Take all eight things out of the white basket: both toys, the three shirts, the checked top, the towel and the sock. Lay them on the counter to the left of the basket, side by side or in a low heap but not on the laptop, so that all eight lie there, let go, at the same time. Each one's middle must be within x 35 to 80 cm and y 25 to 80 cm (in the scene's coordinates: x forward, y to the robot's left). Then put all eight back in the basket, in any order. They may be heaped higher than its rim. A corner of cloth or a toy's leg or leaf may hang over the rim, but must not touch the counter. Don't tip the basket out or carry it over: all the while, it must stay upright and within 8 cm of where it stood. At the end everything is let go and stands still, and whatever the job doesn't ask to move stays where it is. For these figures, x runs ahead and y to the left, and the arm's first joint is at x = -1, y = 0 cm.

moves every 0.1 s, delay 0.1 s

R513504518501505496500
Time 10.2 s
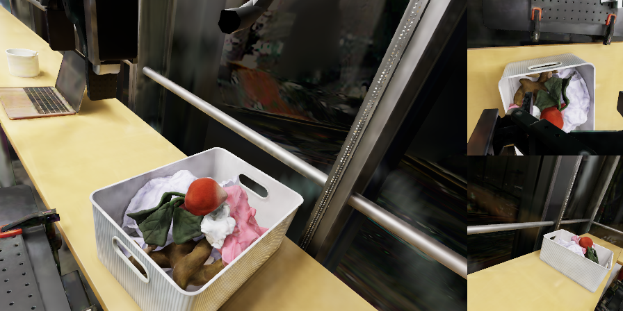C529 R472526315493598516432483571088e363457265

R526508536501511492500
R538522556502518487500
R544535569502523484500
R542550569501524485500
R539560564501523486500
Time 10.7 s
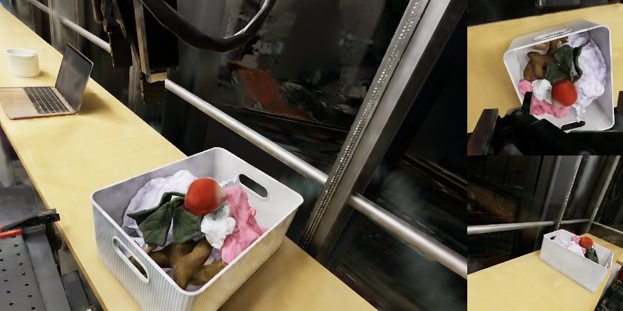C529 R483532330511598517443492582088e367455270

R538565554499521487500
R538566546498520487500
R535561538498518488500
R532556533498516490500
R527545526499512492500
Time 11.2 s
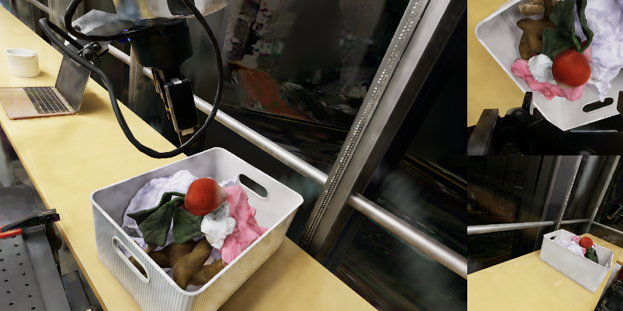C529 R495556351531594511464501593088e381452285

R523535521499509494500
R519520514500505497500
R516508509
R513499505
R511496503
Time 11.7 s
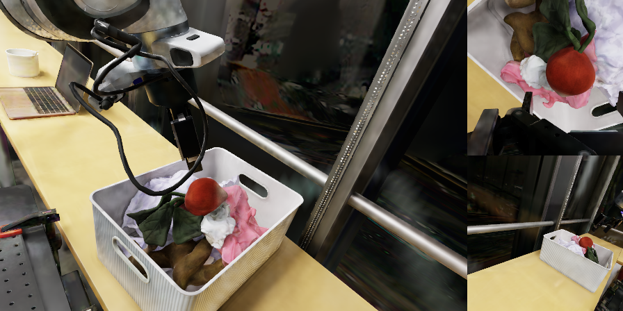C529 R500568357535593508472503596088e392453293

R508495502
R507496502
R506497502
R506498502
R504499501
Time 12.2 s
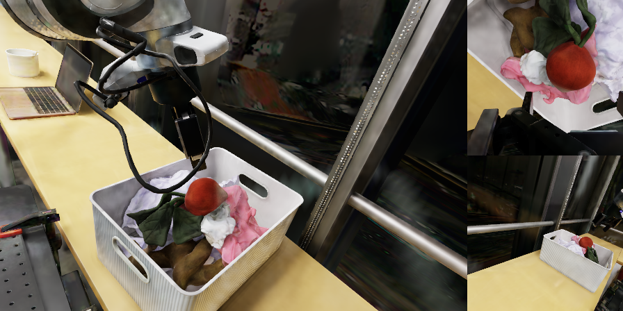C529 R501567358536593508472503596088e393454294

R502500501
hold
hold
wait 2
R506515503498496501500
R513531507497493501500
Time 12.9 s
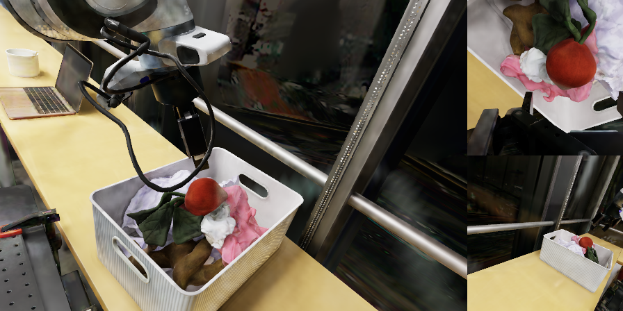C529 R502567358537593507473503596088e395454295

R521544512495490502500
R527551515494488502500
R524552513495490502500
R519549509497493501500
R512541503498496500500
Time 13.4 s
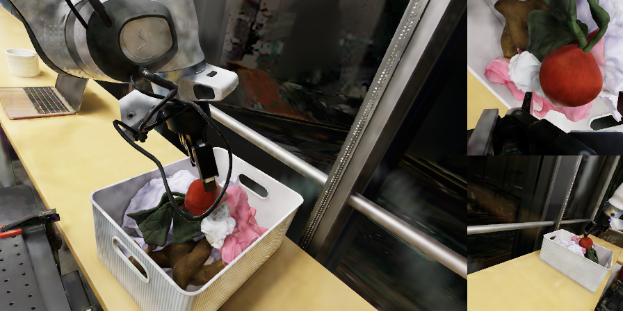C529 R507582362534594506464507593088e407458301

R507533500
R504520500
R502511501
R501503502
R501499502
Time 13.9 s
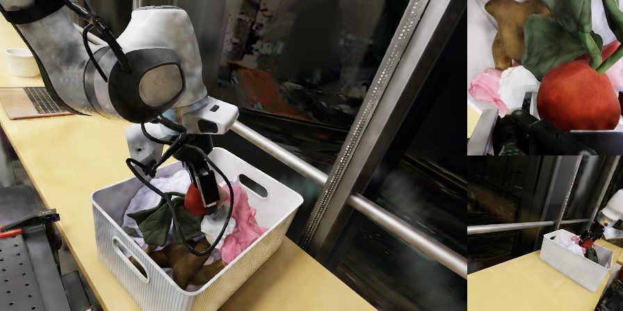C529 R509594362534594506462508592088e415462305

R500498501
R500499501
R500498500500500499460
R500498500500500499460
R500498500500500500460
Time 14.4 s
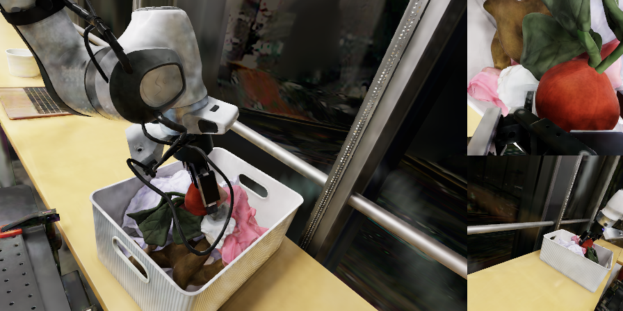C529 R509594362534594506462508592079e415463305

R499499500500500500460
R498499499500500500460
R498499499500500500460
R498499499500500500460
hold
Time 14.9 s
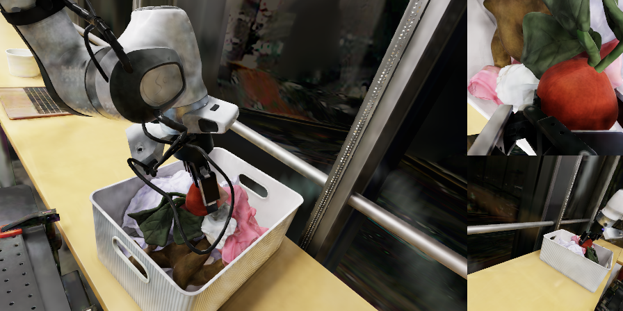C529 R510593362535594506461509592071e415463306

hold
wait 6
R498480500
R499461501
R498439505
R496424508498498502490
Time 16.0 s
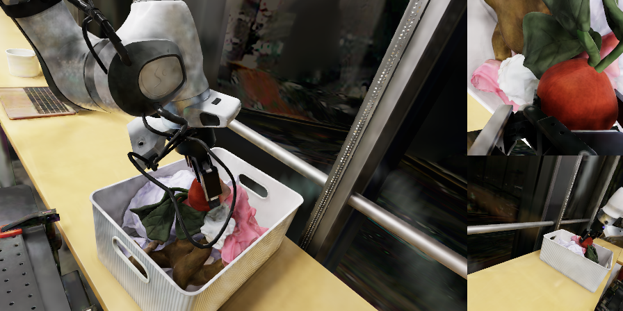C529 R510589363536593507463508592071e412461304

R490420520497493504490
R485422530497488505490
R473440544496476509490
R463457554495466512490
R460477558494461514490
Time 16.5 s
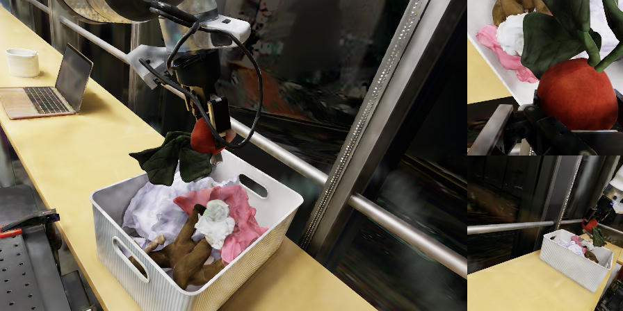C529 R505561373532594510451507587071e400456299

R461490560494459514490
R463501559493459513490
R466508561492459512490
R467514562491460512490
R468518564491460512490
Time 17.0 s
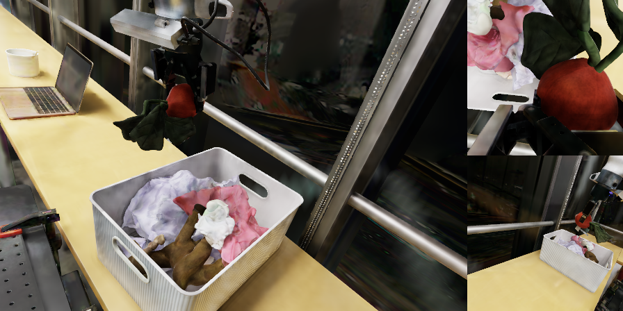C529 R488557392513598512415505552071e400457304

R469521565490460511490
R469523565490460511490
R471526564489460509490
R473528563488460507490
R474534562487460505490
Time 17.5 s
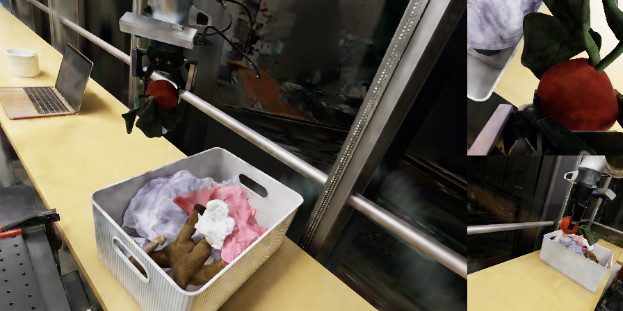C529 R472565414499600502400499505071e408464317

R474539563487461505490
R475549562487462504490
R476557562487463503490
R480568557490470502490
R483577552492477502490
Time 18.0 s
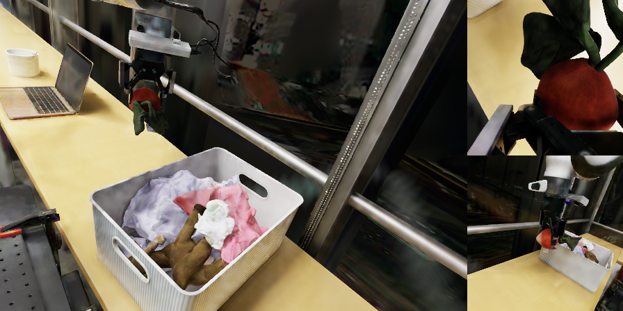C529 R458581434501599486409495459071e414480336

R490583542495488502490
R496586533497496502490
R503580525
R507573522
R510556517
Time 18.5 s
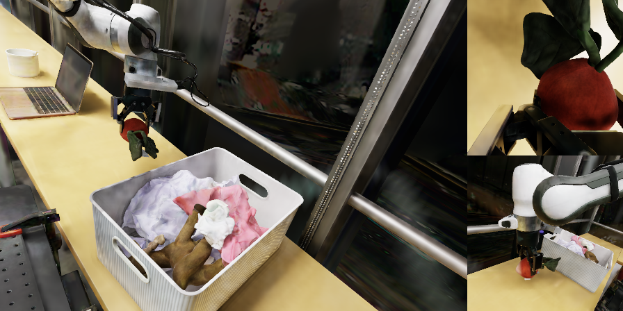C529 R449611445501598480416490447071e416500351

R510540514
R510528512
R510521510
R509517509
R509516508
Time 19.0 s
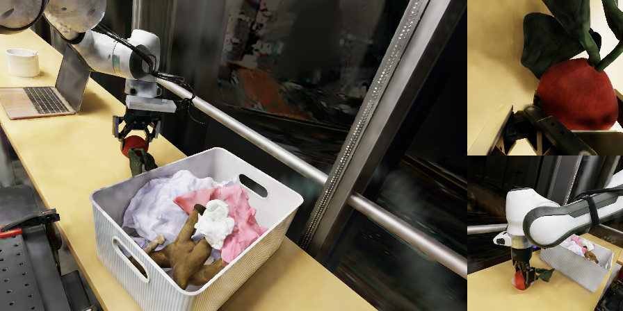C529 R450624447500598480416489448071e417510355

R509513507
R508510506
R508507506501501499517
R508505506501501499517
R508505506501501499517
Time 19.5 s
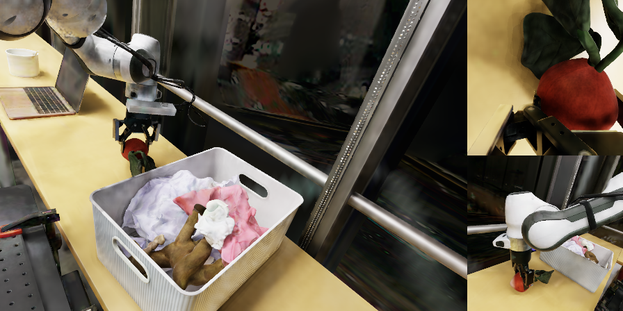C529 R450626448500598480415490448074e417512356

R508505506501501499511
R506506504
R504505503
R502504502
hold
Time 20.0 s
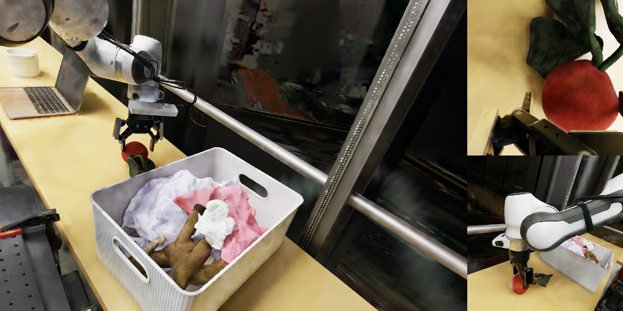C529 R452627449501598481415491448088e417514356

hold
R499498499
R499498499
R499498498
R499498498
R499498498
R499498498
R499498498
R499498498
R500477496
R502456493
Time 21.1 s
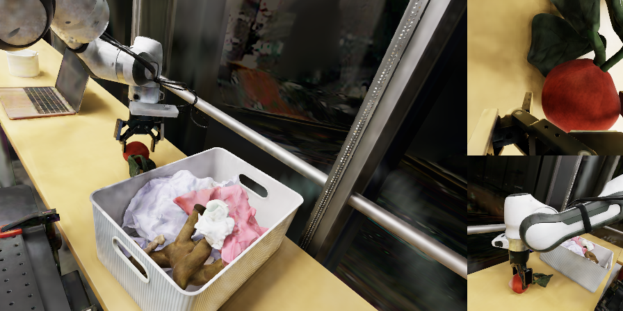C529 R452628450501598481415491448088e417514356

R510432480501502501500
R516417466501504502500
R526419444504511504500
R531428427507516507500
R535444415509520507493
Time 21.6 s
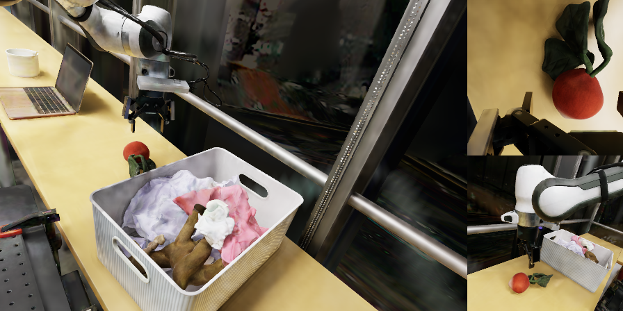C529 R461604445502599485412495453088e419499349

R537457411511522506493
R535467410513523505485
R533471412514523504491
R532473413514522502484
R534474414514522501491
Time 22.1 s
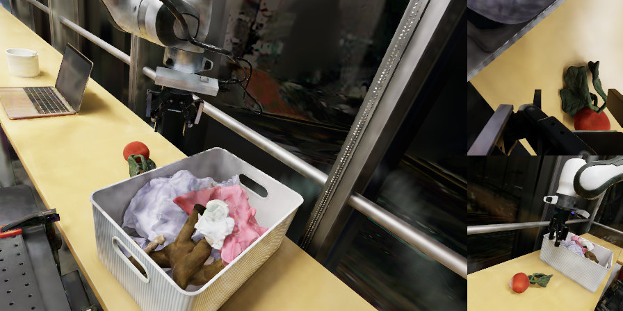C529 R481588417495600499402495480071e422476326

R536475416514522499481
R538476417514522498487
R539478418514522497484
R540480419515522496492
R541482420514522495494
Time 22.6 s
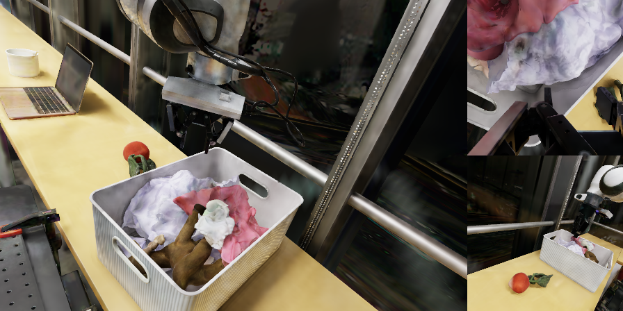C529 R500579387498599516401497511049e417465309

R542485421514522494500
R539488428512520494500
R536490434511518494500
R528494447508512495500
R522497458506508496500
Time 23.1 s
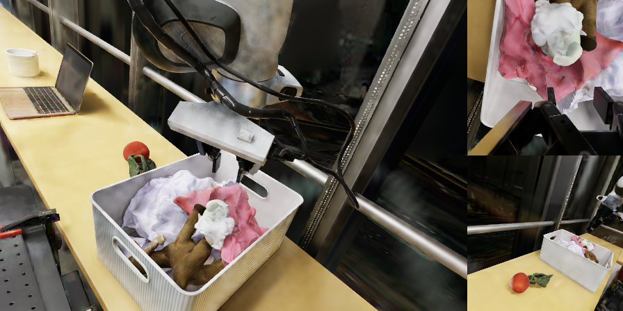C529 R518574360510595528407499538046e413460299

R512499473503503497500
R506499485502500498500
R501499493502499498500
R500499496502499498500
R500499497
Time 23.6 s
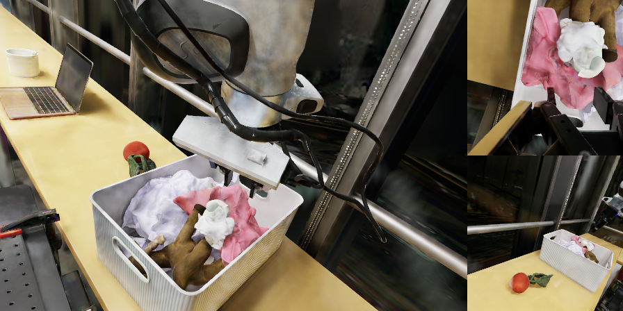C529 R522574351513595529409499542046e414460297

R500499497
R500499497
R500499497
R499500496
R499500496
R498500497
R499499498
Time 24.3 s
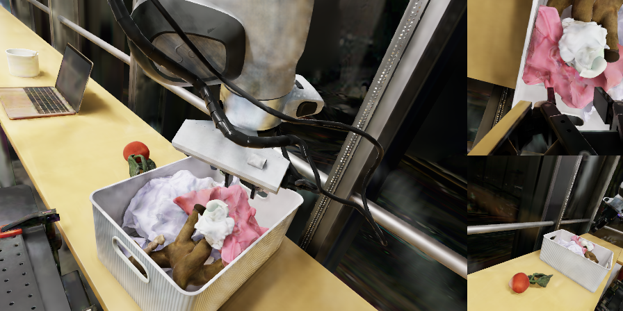C529 R523574351514594531409500542046e413460297

hold
hold
hold
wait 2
R499522501498500496500
R497543501496500492500
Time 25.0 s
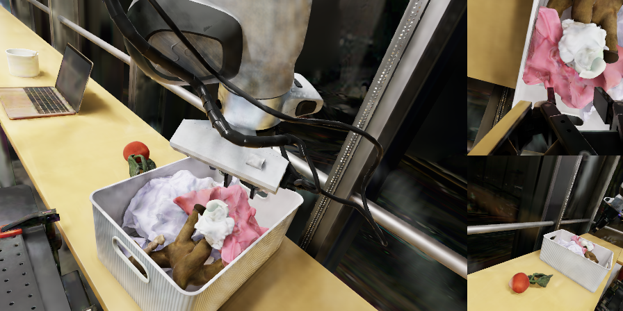C529 R522574350515594531409501542046e413460297

R495559501495500490500
R494568502494500490500
R497561503496499495500
R501551504
R505532504
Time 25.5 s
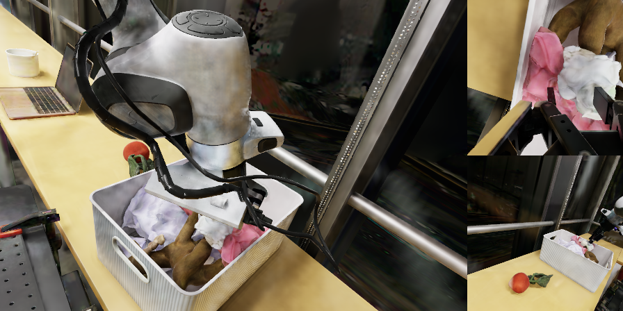C529 R519592349524593526410512542046e418463300

R508518504
R508509505
R508504506
R508503507
R508503506
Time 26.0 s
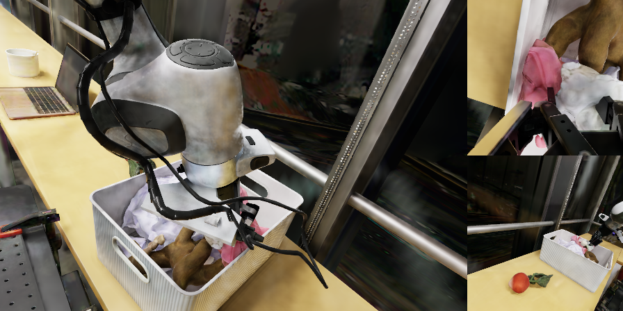C529 R519598349525594525410512541046e422465301

R508503506501500500460
R507503505501500501460
R506503504501500501460
R504503503501499501468
R501502502500499501479
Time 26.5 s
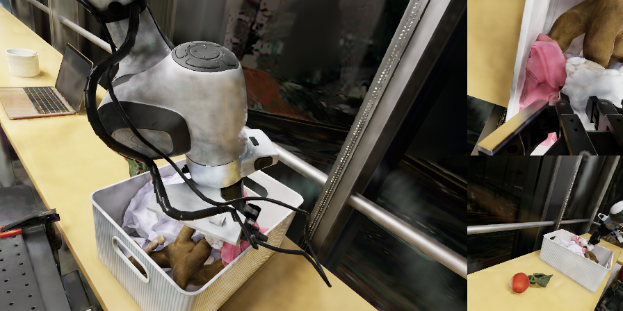C529 R521599350525593526410512542017e423466301

R499500500500500501487
R498500500500500501490
R497500499500500501491
R497500499500500501492
R497500499500500501492
R497500499
R498500499
R498499499
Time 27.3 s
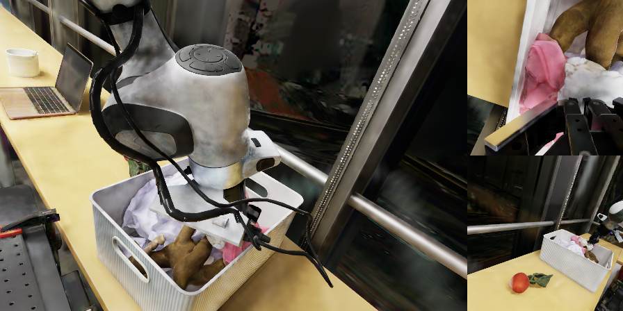C529 R522599351525593527410512541008e424467302

R498499499
R498499500
hold
R498480500
R498461500
R497437503
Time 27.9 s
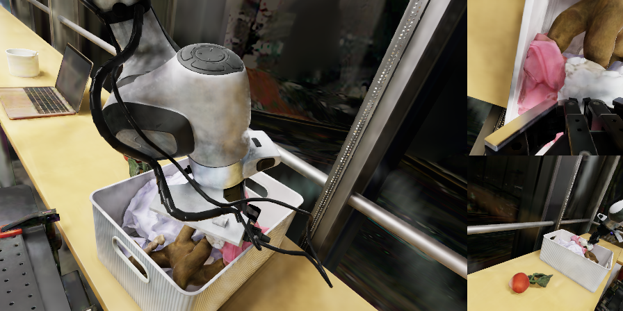C529 R521598351523593527409511541008e423466301

R497419505
R489414518
R481416529
R470434549498503500492
R463451563498504501492
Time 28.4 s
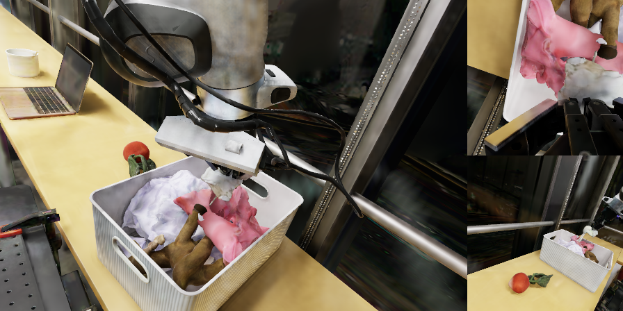C529 R518572358523593528409510540008e409458298

R460472573498504502492
R459487579499504502492
R461500580499504502492
R464507579499505502492
R467515580499505502492
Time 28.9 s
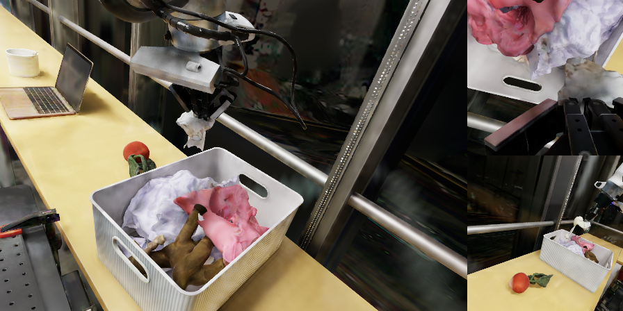C529 R502562382520594527409508541008e401456300

R470519581499504502492
R471523583499504502492
R471525584499504502492
R471527585500504502492
R471529585500504502492
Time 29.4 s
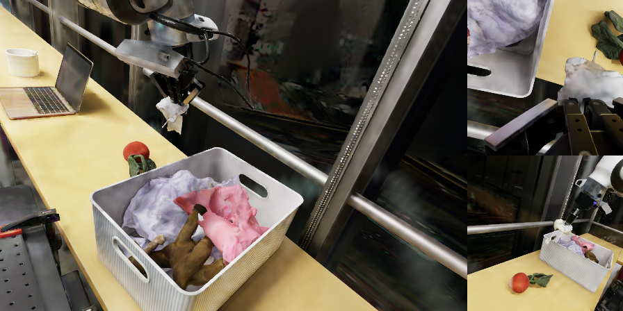C529 R484569414516595525410504544008e407461312

R471532585500504502492
R472535585499504501492
R473539584499504501492
R474543583499504500492
R477552579500504499492
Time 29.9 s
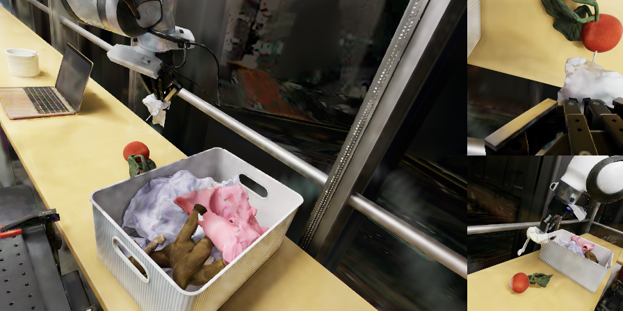C529 R469580442512596524411499547008e412472329

R479559576500503498492
R484569565500503497492
R489577558500502497492
R497578543500502496492
R503576533502501495492
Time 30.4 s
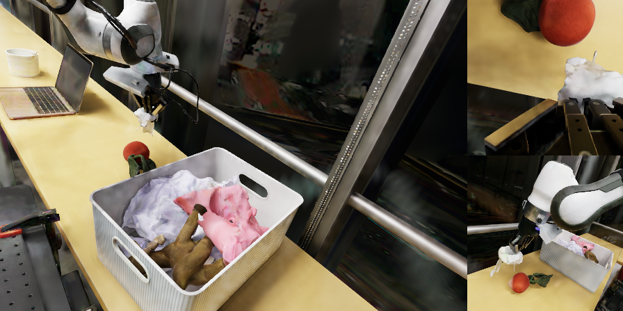C529 R458603462509597522413497548008e414491346

R507560524503501494492
R508545519503501494492
R507529517503501495492
R505519516503501495492
R503513515503500495492
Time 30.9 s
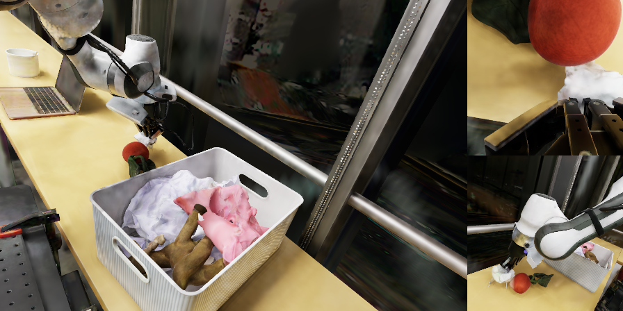C529 R458624465509597521413497549008e416506354

R502512514503500495492
R502509513503500495492
R501507513503500494492
R501504513503500494524
R501502512503500495524
